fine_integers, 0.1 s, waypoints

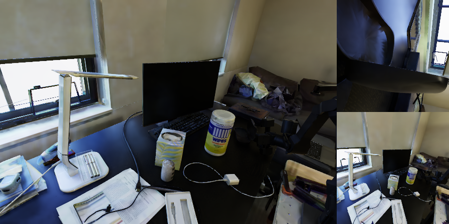R 303 -387 76, 77 -55 -33, 28 -18 94, 83. Camera 242 549 558, 51 -73 -45, -79 -61 8
30300,-38721,7577,17390,9086,6278,8336

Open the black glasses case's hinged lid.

26253,-35846,10059,17307,9059,6257,8448
